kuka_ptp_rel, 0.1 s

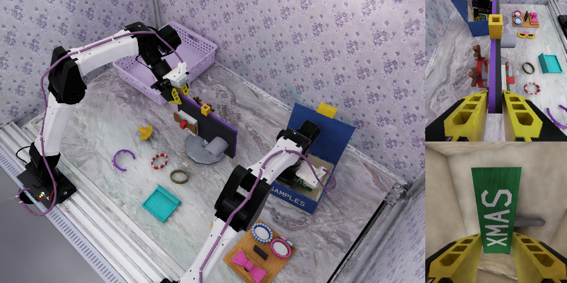R joints 4 140 122 -59 0 81, 523 -272 27, 21 1 -98, -96 -19 -21, 42. L joints -11 126 121 -75 44 74, 431 113 175, 1 -70 -71, -100 -3 2, 18. Camera -68 -481 1057, 42 38 -82, 67 -74 -1

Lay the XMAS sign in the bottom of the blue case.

R: PTP_REL {A1 -0.01, A2 0.00, A3 0.22, A4 -0.32, A5 -0.01, A6 -0.02}
R: GRIP(36.7)
L: GRIP(17.9)
